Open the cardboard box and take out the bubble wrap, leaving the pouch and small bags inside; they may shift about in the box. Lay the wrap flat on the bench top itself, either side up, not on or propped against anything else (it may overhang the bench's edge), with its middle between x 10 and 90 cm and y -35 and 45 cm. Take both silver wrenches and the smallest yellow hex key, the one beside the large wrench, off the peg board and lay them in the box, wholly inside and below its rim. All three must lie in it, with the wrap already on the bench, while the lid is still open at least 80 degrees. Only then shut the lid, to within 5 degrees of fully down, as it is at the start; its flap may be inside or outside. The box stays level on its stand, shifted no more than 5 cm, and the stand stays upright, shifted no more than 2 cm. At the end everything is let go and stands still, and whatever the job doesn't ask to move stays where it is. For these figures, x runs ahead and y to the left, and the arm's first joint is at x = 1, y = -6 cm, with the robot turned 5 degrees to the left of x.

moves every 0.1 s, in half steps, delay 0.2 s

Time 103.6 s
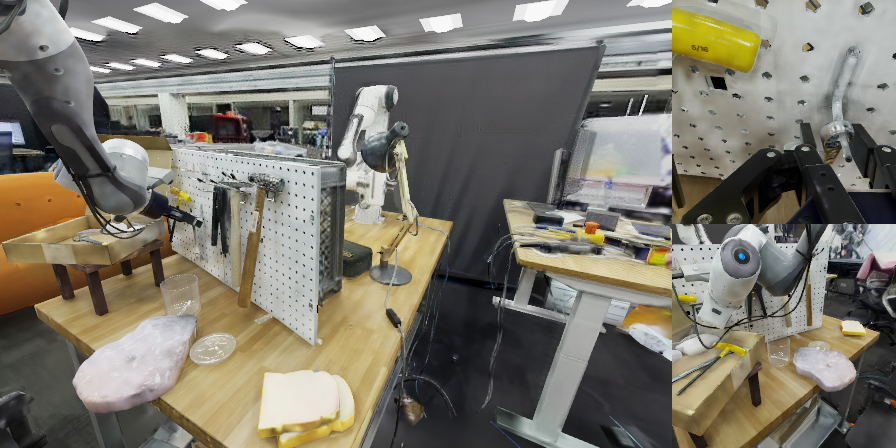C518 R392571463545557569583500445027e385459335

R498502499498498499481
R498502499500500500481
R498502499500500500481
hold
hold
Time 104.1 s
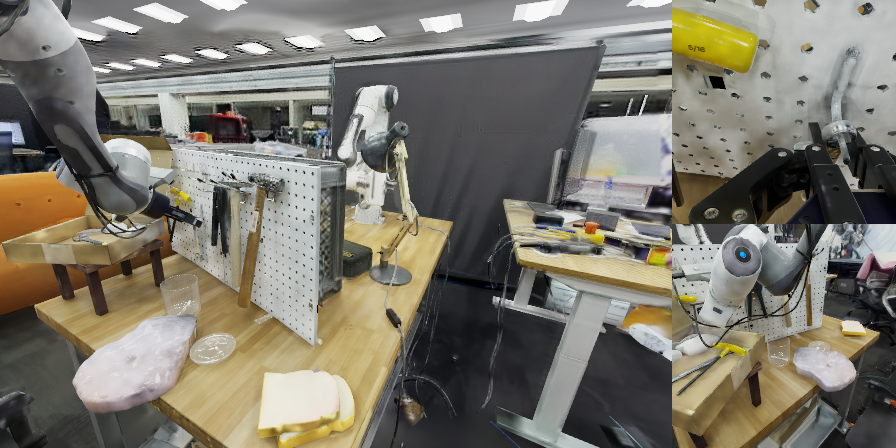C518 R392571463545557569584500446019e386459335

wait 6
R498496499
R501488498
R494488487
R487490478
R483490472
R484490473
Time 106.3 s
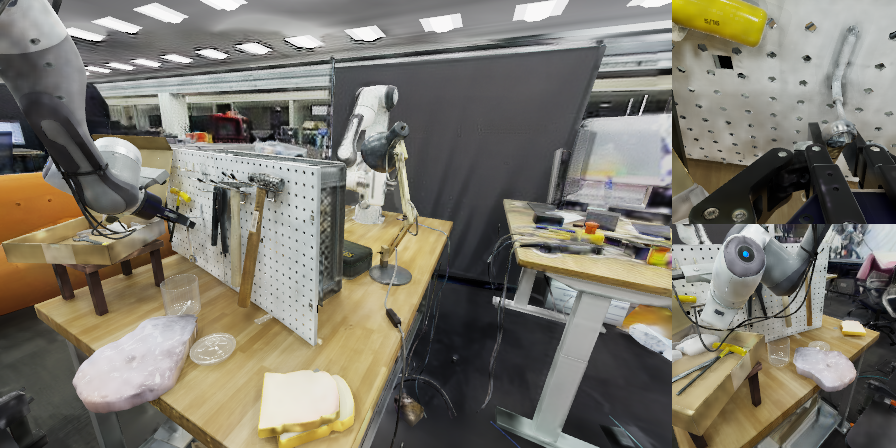C518 R388571459545558568584499446019e385456334

R484490481
R487492484
R492490488
R510486497
R523484502
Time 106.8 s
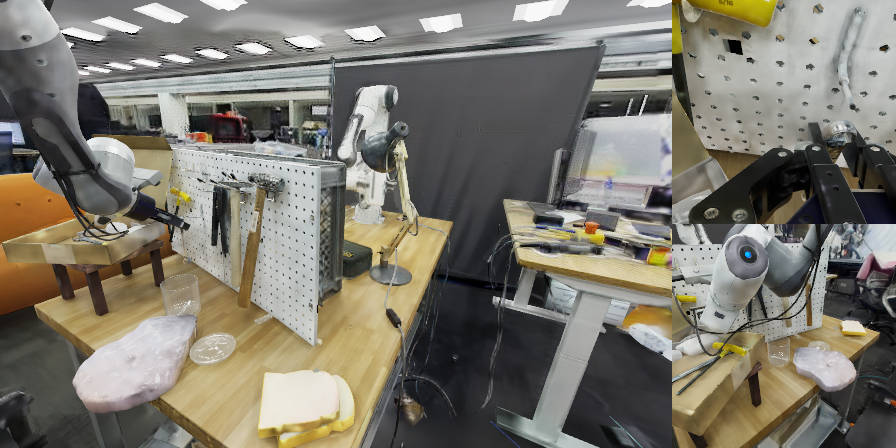C518 R384571457544558568584500446019e384455333

R526486505
R518494504
R508500503
hold
R497504501
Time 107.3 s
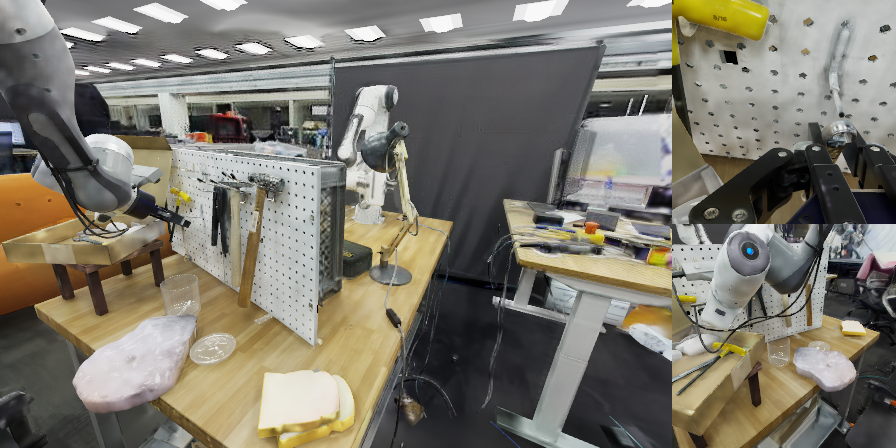C518 R387569456545557569584500445019e384454332

R497504501
R497504501
R497504501
R497504501
R497502501
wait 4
R501484503
R499464502
R499422502
R498386499
R498356495
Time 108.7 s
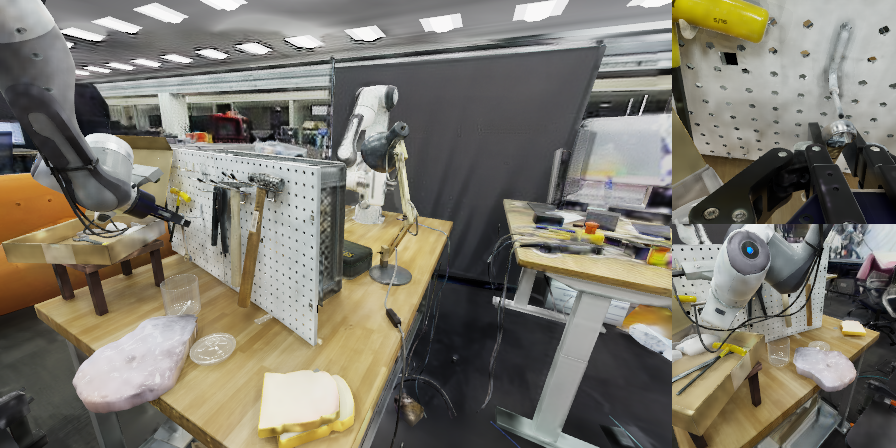C518 R386567457545557569584500445019e384452330

R496342488
R495344479
R492352476
R493382474495496502490
R494408476495496502490
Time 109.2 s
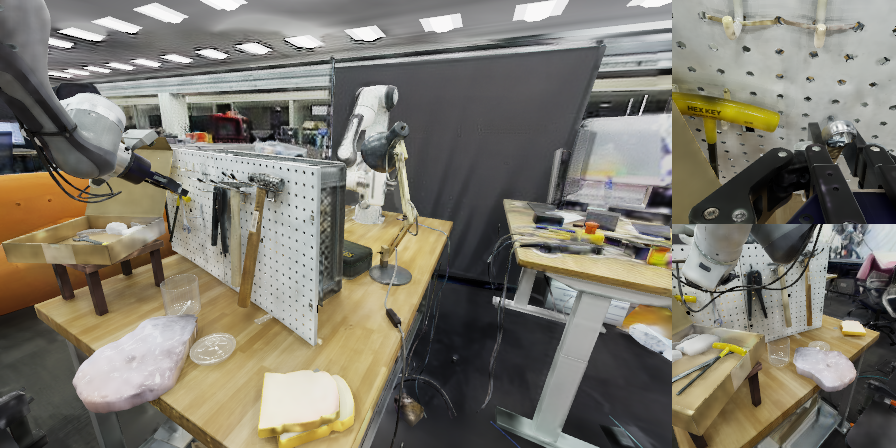C518 R386539459546555569583500444019e384444321

R497446480495496502490
R497476484495498502490
R496494488494498504490
R495500490494498504490
R496498492496498505490
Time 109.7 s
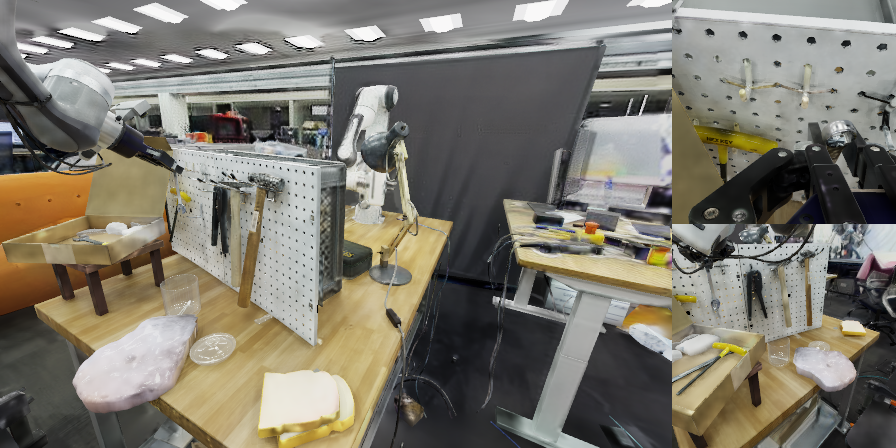C518 R386528457546555569583499445019e385438314

R496496494
R496494494
R498494495
R499494497
hold
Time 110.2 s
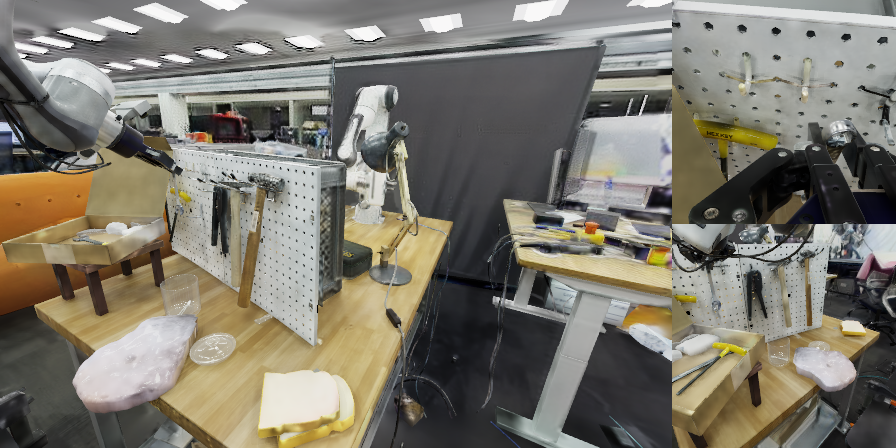C518 R385528456545557569584500445019e385438313

hold
hold
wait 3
R498502495496504505490
R496504488492508510490
R492504476485514518490
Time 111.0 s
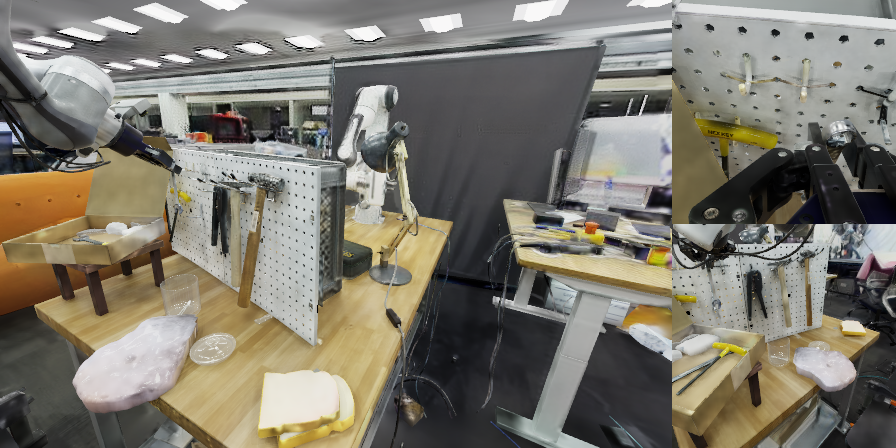C518 R385528455544558568583501445019e385437312

R487502465478518524490
R484502456474522529490
R486502450470526529490
R488504446468528529490
R486506446467528531490
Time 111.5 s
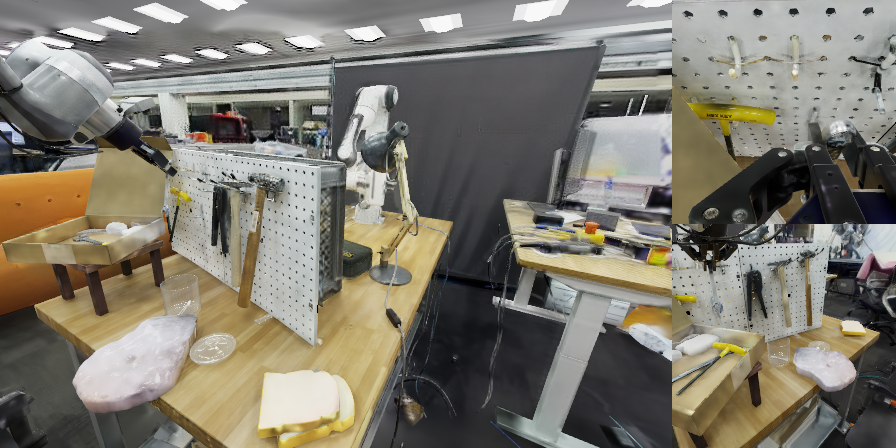C518 R383529451540572556577507437019e385437311

R485506448467526531490
R484506451467526532490
R485504454467526532490
R483504453467528532490
R481504454467528532490
